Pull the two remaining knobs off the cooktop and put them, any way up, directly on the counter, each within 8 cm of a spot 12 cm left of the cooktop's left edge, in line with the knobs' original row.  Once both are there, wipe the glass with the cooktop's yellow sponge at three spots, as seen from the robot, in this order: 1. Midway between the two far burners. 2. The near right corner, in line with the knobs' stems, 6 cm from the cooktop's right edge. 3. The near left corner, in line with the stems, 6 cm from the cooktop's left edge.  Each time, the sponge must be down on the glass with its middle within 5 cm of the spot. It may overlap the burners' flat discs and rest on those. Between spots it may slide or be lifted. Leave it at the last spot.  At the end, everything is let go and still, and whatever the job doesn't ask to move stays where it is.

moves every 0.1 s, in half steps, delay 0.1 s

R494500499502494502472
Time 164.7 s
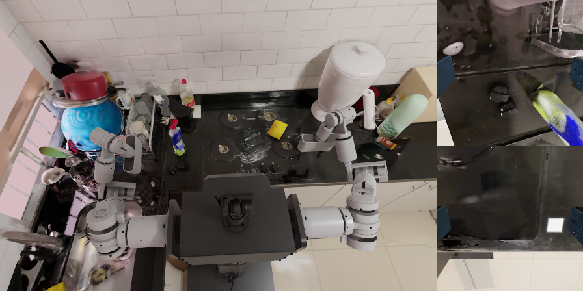C559 R611781398500600500600500502095e642742354 L401769391499596528499472596095e373746343

R492498499505488505472 L500504498
R481496497510476511482e538490482 L500504498
R471496495514466514494e549488476
R462494492519454517500
R452492492522446523500
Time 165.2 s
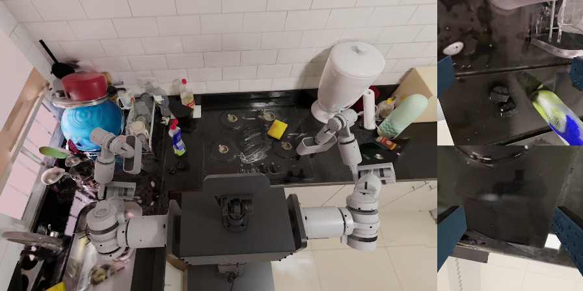C559 R604781397489599507596509526068e648741350 L401769391499596528499472596095e373746343

R449494488522446525500
R449494488522446523500
R449494488522444523500e536502460
R449494488522446523500e533500464
R451494488522446523500
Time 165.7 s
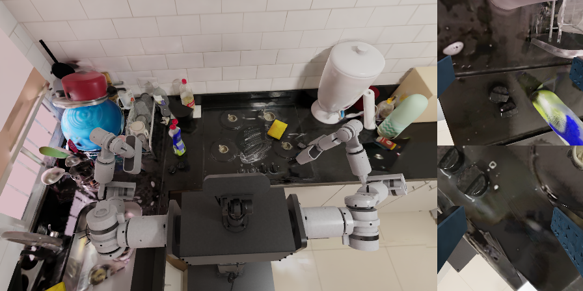C559 R589779394460591515565517574067e656744340 L401769391499596528499472596095e373746343

R454494489522446523500
R458496491520446525500
R462496490520444525500
R460498492520448523500
R456500493520452521500
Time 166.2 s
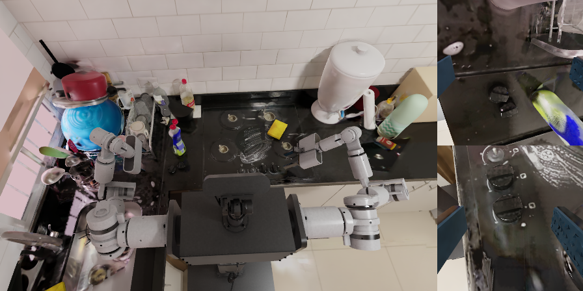C559 R577777391436576504513507599067e656748335 L401769391499596528499472596095e373746343

R440512492510474511500
R419518491
R440516494
R467514499
R486508500
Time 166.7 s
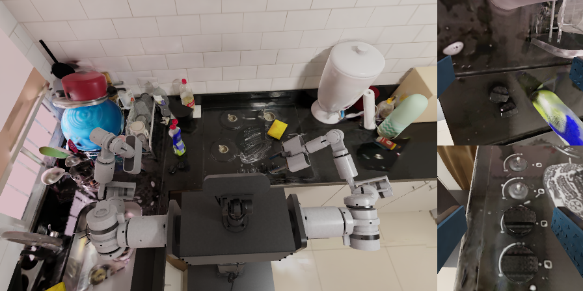C559 R561781388430571496495502600067e646753338 L401769391499596528499472596095e373746343

hold
hold
hold
R503498504
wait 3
R494510501
R490518502
R481534505
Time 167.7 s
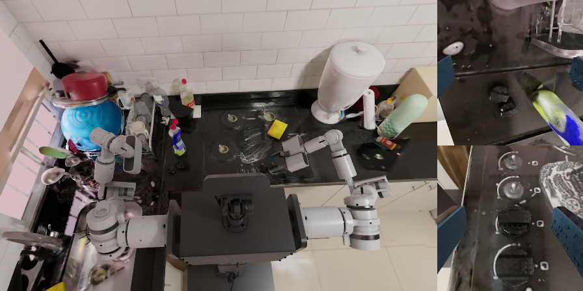C559 R560782389430571497496501600067e645754338 L401769391499596528499472596095e373746343

R471550509
R474556504
R478554502
R484538501
R490524500
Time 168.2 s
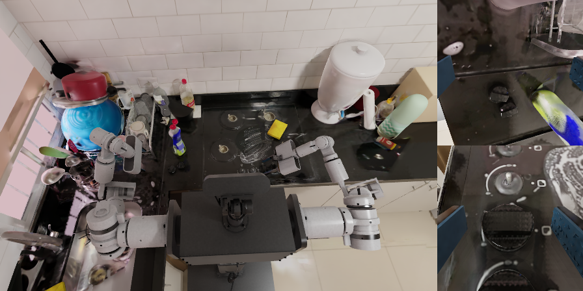C559 R554795390430571497496501600067e640758336 L401769391499596528499472596095e373746343

R496512499
hold
hold
hold
R500500500500500500461
